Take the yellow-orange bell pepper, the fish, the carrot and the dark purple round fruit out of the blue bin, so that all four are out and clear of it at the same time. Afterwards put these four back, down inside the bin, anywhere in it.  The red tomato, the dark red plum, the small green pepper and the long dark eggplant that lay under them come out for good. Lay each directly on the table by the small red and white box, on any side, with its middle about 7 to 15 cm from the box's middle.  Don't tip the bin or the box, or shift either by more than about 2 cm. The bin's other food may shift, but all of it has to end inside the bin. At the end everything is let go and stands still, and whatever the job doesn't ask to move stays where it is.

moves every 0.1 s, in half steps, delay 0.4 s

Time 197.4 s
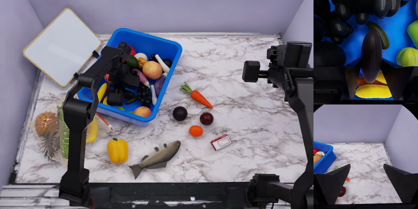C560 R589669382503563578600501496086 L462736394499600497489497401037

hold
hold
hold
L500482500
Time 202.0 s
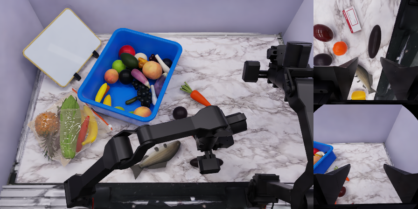C560 R589669382503563578600501496086 L533712329503600504517503402054

L377474581508450510470
L379482584513448511491
L377498583511448512488
L379510582508448510506
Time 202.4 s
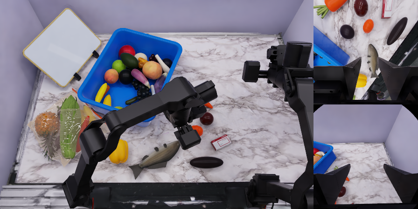C560 R589669382503563578600501496086 L511701345500600508548507413017

L379532574493450506500
L381548565479452498506
L394558550468460493505
L408560539463466490505
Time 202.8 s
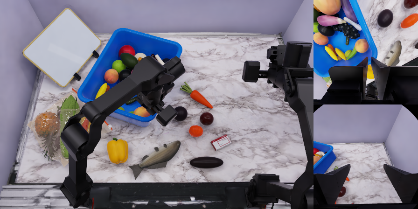C560 R589669382503563578600501496086 L487700362489598513575517436000

L441550519472478492505
L467540507482488494505
L490522500493496497505
L496508501498500498505
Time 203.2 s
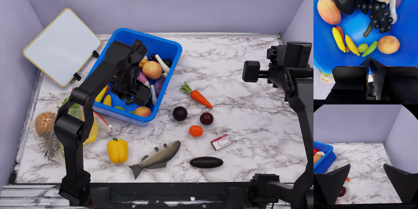C560 R589669382503563578600501496086 L465710373490599492591506459001

L500502500500500500505
L500500500500500500505
L500500500500500500505
L497520497497500503505
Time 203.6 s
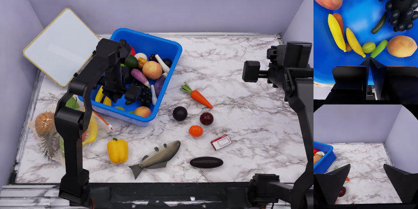C560 R589669382503563578600501496086 L460715374494598484594500465001

L496540493495500505505
L496556491495500505505
L498560490497500503505
L496548491498500502505
L496536493500500502505
